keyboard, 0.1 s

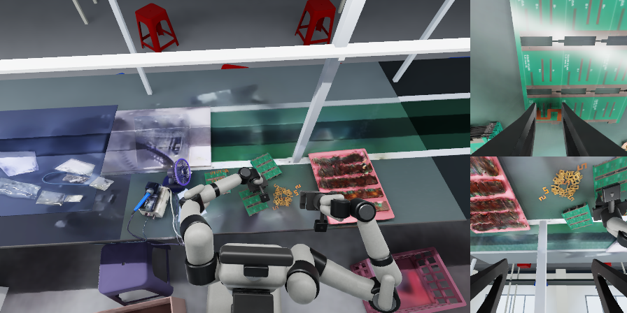R 301 921 379, 1 84 54, -100 1 2, 89. L 100 1240 552, -1 100 0, -92 -1 -38, 27. Camera 1259, -1 85 53, 100 1 0

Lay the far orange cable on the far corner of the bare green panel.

L> d1 x2
